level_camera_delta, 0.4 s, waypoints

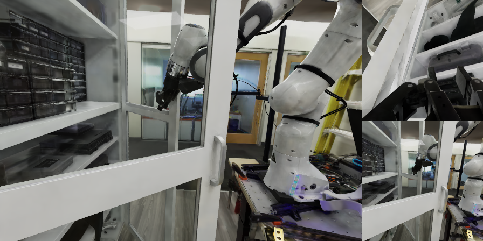R -78 88 726, -33 84 42, -56 18 -81, 31. Camera 126, 1 20 98, 100 -5 0

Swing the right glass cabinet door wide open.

R534496537499499499501
